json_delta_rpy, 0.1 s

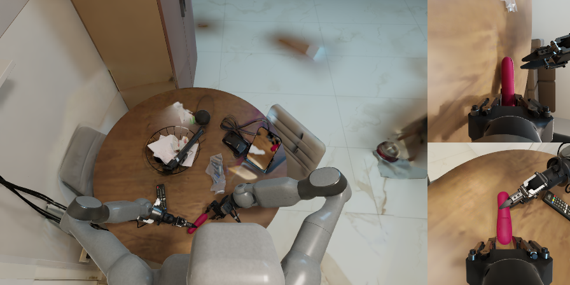R 313 47 53, -10 54 -83, 67 65 35, 35. L 262 116 27, -20 -89 -41, -13 -40 91, 27. Camera 19 -13 1325, 50 2 -87, 0 -100 -2

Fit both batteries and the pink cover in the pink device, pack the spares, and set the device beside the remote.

{"right": {"position": {"x": 1.0, "y": -6.7, "z": 11.8}, "grip": 0.38}, "left": {"position": {"x": 1.2, "y": 0.4, "z": 4.5}, "rotation": {"roll": 1.1, "pitch": -1.8, "yaw": 0.8}, "grip": 0.00}}
